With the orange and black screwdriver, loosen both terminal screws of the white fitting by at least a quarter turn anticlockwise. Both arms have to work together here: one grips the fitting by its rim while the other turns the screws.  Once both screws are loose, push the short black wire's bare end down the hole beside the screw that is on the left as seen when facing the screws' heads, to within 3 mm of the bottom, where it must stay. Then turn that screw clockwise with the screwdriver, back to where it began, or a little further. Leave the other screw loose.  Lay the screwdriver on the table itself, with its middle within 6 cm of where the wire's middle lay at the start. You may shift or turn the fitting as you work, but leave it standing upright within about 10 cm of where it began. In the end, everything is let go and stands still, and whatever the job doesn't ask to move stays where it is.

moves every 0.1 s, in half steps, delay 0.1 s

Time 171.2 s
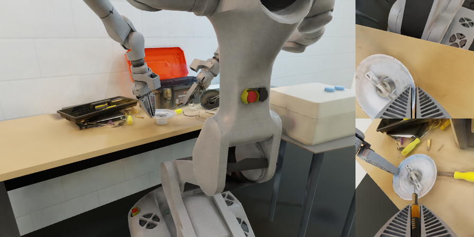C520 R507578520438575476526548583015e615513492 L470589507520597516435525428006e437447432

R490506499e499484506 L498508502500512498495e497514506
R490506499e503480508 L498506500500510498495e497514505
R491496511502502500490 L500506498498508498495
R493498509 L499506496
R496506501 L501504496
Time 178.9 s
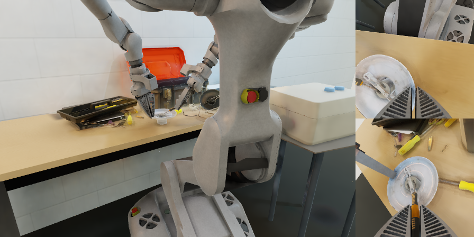C520 R498584521443578473523546586015e607503498 L470590508522597513430525434006e438449434

R500498502523488503490
R500498502523488503490
R500498502523488503490
R500498502523488503490
R500498502523488503490
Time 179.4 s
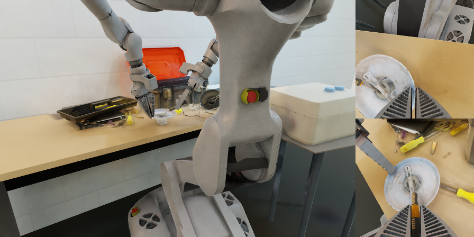C520 R498584521444581483513529595015e612502497 L470590508522597513430525434006e438449434

R500500502523488503490
R500500502516492502490
R500500502510496501490
hold
hold
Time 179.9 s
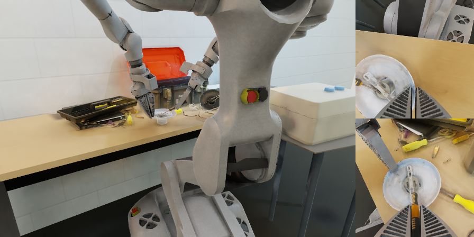C520 R498584521443582490506516599015e616501495 L470590508522597513430525434006e438449434

hold
hold
R500500502504498499490
R500500502506496501490
R500500502514492502490
R500500502520490501490
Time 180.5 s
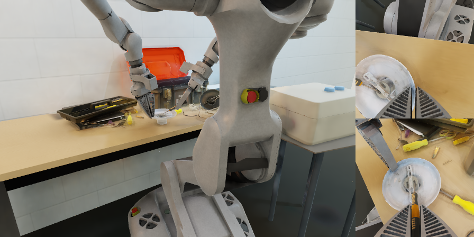C520 R498584521443582492504513599015e617501495 L470590508522597513430525434006e438449434

R500500502522488501490
R500500502522488501490
R500498500522488501490
R500498500522488501490
R500498500522488501490
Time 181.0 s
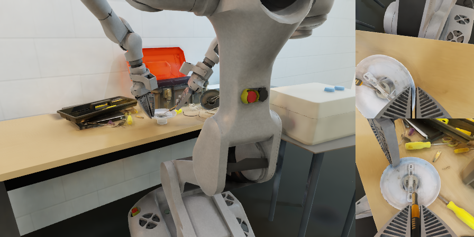C520 R498584522443582502493493600015e621501494 L470590508522597513430525434006e438449434

R500498500522488501490
R500498500514492502490
R500498500508496501490
hold
hold
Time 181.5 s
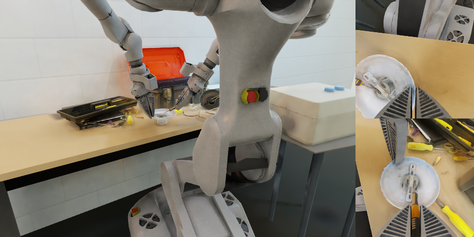C520 R498584522442581509487480597015e624500492 L470590508522597513430525434006e438449434

hold
hold
R500500502504498501490
R500500502506496501490
R500500502512494500490
R500500502520490501490
